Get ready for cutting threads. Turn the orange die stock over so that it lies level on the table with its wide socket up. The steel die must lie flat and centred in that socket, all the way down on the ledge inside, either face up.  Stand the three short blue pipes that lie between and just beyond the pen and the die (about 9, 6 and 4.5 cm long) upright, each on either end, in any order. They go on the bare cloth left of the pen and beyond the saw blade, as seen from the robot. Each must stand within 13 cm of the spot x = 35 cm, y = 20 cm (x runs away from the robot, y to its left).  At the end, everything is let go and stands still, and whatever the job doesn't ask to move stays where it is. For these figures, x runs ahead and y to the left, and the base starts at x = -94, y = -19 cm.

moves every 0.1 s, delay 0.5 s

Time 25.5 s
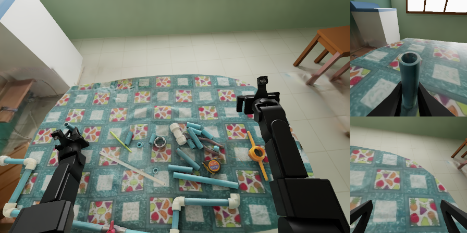C560 R574632350510554583599484498099e578607233 L381654326461518590592499540021e415602220

L500496506
L500498502
hold
hold
R500501496499498500495 L500502500
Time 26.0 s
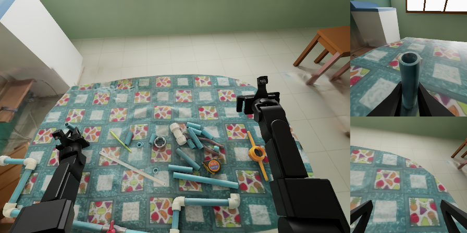C560 R574632350510554583599484498099e578607233 L381654327461518590592499540021e415602221

R500502492497496499496 L500503500
R504505480493491498492 L500503500500500500527
R507507468490487497494 L500501501500500500527
R510510455486482494494 L500501501500500500524
R505510450483478495500 L500500501500500500506
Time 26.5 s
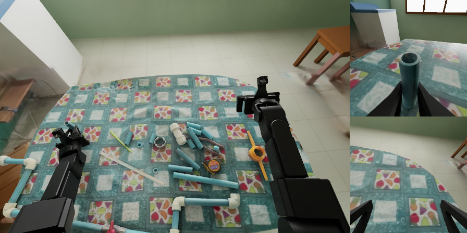C560 R573632350509555583599485499097e580606232 L381653328461517591592499539021e415602221

R507509448483476494500 L501500499
R508509448483476494500 L501499498
R507512446482476494500 L503497495
R506513446483476494500 L505495491
